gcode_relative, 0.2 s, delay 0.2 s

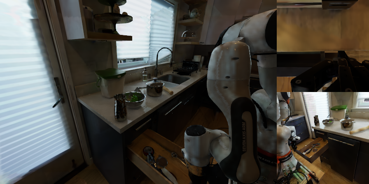R 155 253 -184, -22 0 -97, 1 100 0, 0. Camera 172 651 443, 62 -69 -38, -74 -67 1

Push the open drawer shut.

G91 G1 X0.0 Y0.0 Z0.0 A0.0 B0.0 C0.0 S0.0
